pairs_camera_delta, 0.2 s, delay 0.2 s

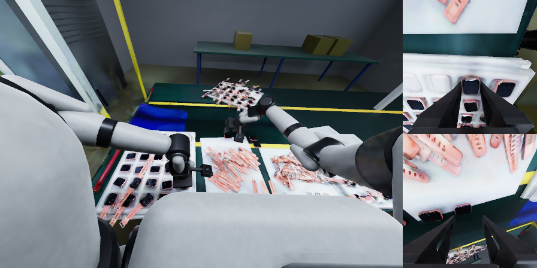R 162 -7 736, -29 51 81, -95 -24 -20, 56. L -71 202 528, -3 70 71, 9 71 -70, 36. Base. Camera 567, 4 -70 -71

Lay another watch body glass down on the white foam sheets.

R: position x=-3 y=+0 z=-21 rotation rx=+0.4 ry=-9.7 rz=+9.7 grip=+1 | L: position x=+0 y=+0 z=-2 rotation rx=-0.3 ry=-0.3 rz=+0.3 grip=-11 | base forward=+0 left=+0 turn_left=+0.0
